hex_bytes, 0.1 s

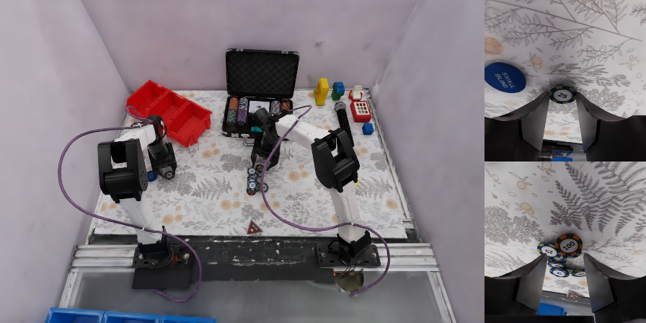R 54 903 523, -19 98 5, 96 19 -20, 50. L -309 915 501, -3 100 7, 95 1 32, 38. Camera 935, -2 86 51, 100 2 0

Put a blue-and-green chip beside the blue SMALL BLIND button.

7FD807803800800800729800800800800800800B4F
